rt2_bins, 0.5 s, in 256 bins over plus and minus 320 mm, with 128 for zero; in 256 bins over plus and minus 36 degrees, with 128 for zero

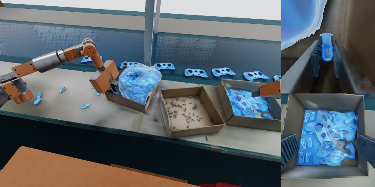R 550 -461 156, 54 1 -84, 7 -100 4, 88. L 526 256 43, -2 -25 -97, -98 19 -3, 16. Base. Head 11 49. Camera 59 13 606, 65 13 -75, 20 -98 0

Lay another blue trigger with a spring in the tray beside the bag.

0 128 128 128 128 128 128 0 128 128 128 128 128 128 166 128 128 128 128 128
